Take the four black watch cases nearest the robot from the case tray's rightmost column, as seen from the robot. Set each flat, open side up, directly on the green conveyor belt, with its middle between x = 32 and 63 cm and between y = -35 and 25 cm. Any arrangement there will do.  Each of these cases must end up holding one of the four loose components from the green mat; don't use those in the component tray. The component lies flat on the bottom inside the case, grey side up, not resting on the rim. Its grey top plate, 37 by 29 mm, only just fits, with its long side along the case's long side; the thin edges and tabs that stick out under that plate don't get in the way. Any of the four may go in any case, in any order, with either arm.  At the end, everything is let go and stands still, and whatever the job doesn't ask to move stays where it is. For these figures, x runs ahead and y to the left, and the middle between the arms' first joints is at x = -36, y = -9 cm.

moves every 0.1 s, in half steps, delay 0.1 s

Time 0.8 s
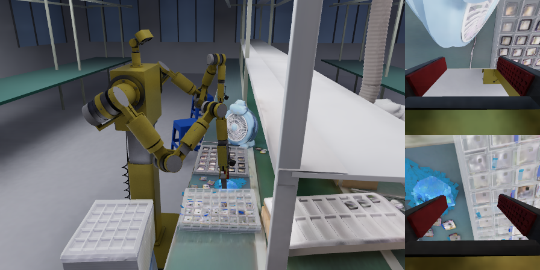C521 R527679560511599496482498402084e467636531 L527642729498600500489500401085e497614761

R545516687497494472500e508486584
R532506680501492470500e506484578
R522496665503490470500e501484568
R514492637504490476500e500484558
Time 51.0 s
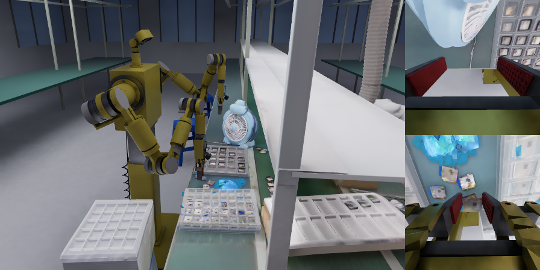C521 R496679577501600499485499401036e462642535 L527642729498600500489500401085e497614761

Re505496491
Re505496491
hold
hold
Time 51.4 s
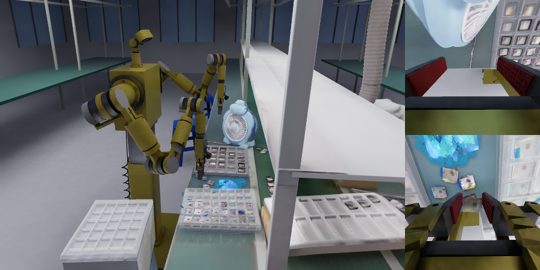C521 R496678577501600500484500401036e463641535 L527642729498600500489500401085e497614761

hold
R506502501e504498496
R521506508504498500500e507494493
R542510514506498497500e511490489
R564516516505498493500e517482486
R586520516507498491500e522478484
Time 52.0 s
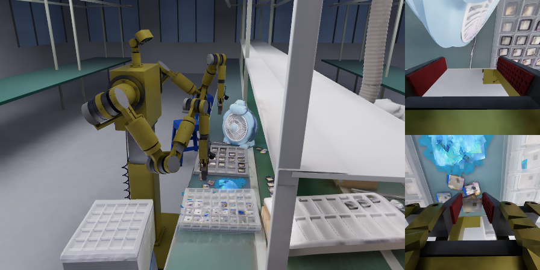C521 R503680580502600503487503401036e465639533 L527642729498600500489500401085e497614761

R603520510507498489500e524472482
R619520504507498487500e528468479
R634520495506498483500e528466479
R645516482506498481500e528464477
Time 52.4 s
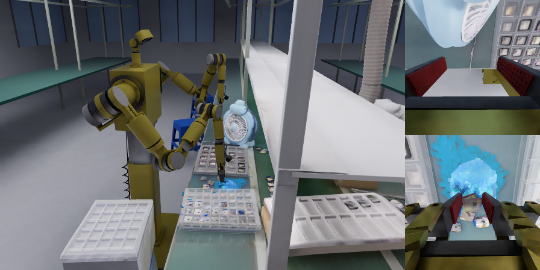C521 R527685583512599509490510401036e470634529 L527642729498600500489500401085e497614761

R647510467506498479500e526462475
R650502453504498478500e524462476
R645498441502498476500e524462478
R634492436502500476500e520464478
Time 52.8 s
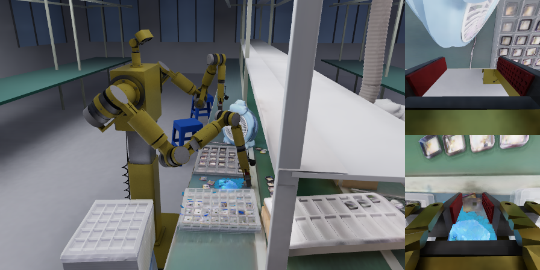C521 R556687578525596514495515401036e475627525 L527642729498600500489500401085e497614761

R620488432500500478500e518466480
R602484434498500480500e517468484
R581484442496500484500e513474489
R558486456497500488500e509480493
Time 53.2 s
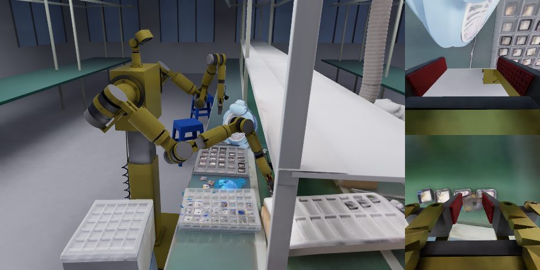C521 R585684563543589514500516401036e479620520 L527642729498600500489500401085e497614761

R534490475499502494500e505488493
R513496489e502494496
R502498498
hold
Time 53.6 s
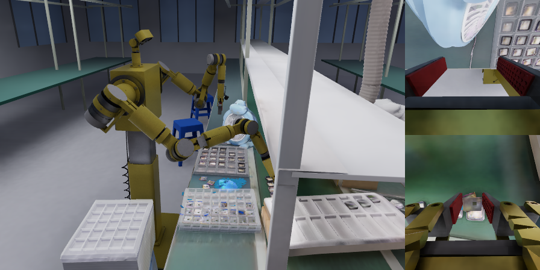C521 R591682558547588512499514401036e480617519 L527642729498600500489500401085e497614761

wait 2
R494508501e493510495
R480520502e483526488
R476524500e481528488
R488512499e489514493
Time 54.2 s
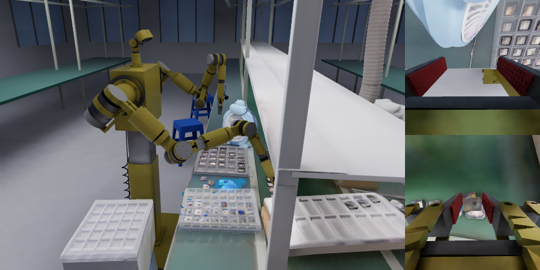C521 R589685558547587513499515401036e478619519 L527642729498600500489500401085e497614761

R496502500
hold
hold
hold
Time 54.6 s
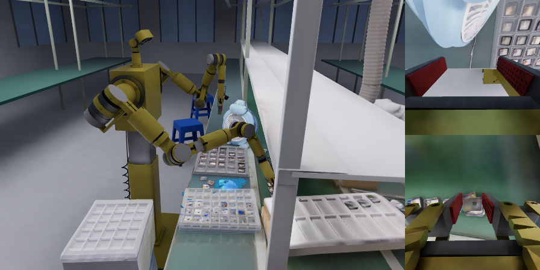C521 R588686558547587513499515401036e477621518 L527642729498600500489500401085e497614761

hold
R498506500e498504498
R492514499e493510495
R490516499e491512495
R496508498e496506498
hold
